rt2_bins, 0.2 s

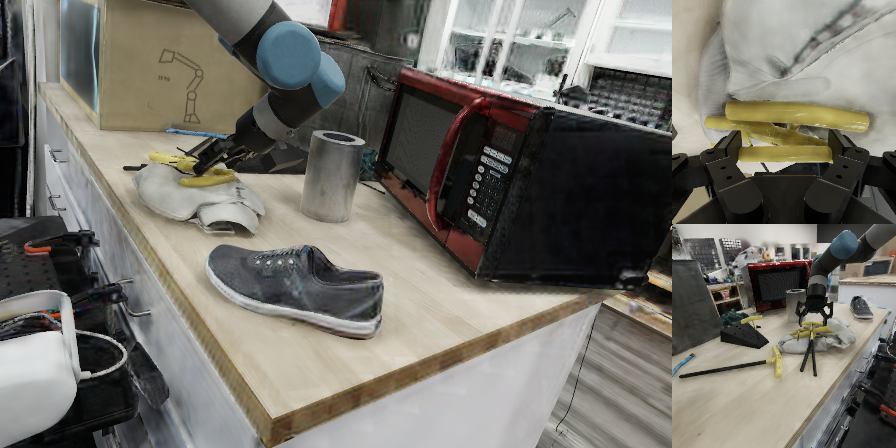R 516 131 60, -30 64 -71, -90 -43 -1, 75. Camera 164 -653 317, 61 71 -37, 79 -59 18

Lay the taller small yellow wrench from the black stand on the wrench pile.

0 129 126 137 128 128 128 0
